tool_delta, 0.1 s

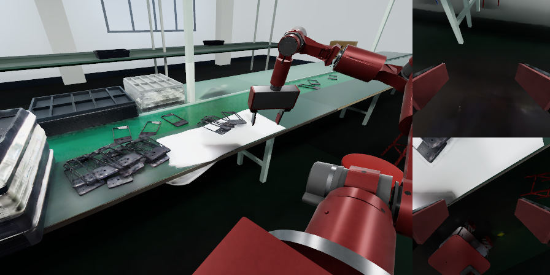R 233 329 703, -2 96 27, 100 0 8, 92. L -675 814 10, -55 66 52, 68 -1 73, 91. Base. Head -48 30. Camera 457, 0 50 87, 100 0 0

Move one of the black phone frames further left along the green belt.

R500500500 L500500500500500500499 B507498512 E501500
